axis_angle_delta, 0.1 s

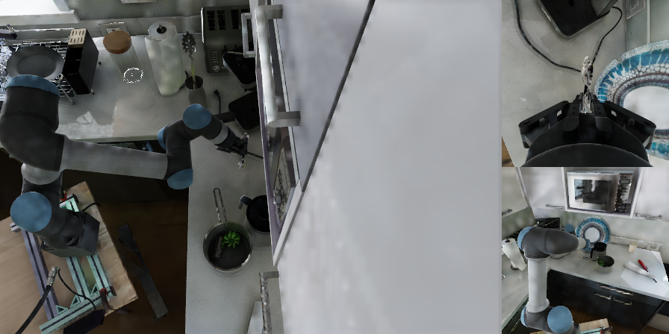R 696 201 176, 47 4 -88, 87 -16 46, 13. Camera 686 -410 1238, 3 45 -89, 100 -7 0

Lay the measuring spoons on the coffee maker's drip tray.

position: 0.2 11.7 -3.1; rotation: 0.00 -0.41 0.91 16.1; gripper: 0.0
